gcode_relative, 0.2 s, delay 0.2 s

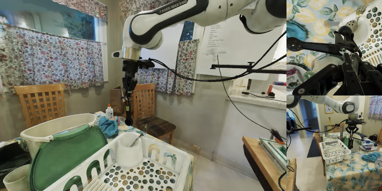R 747 41 323, 3 8 -100, -81 59 2, 12. Camera 456 522 476, 38 -89 -26, -91 -41 4

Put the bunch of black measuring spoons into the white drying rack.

G91 G1 X-2.5 Y29.2 Z-4.9 A0.2 B0.0 C-0.6 S0.2
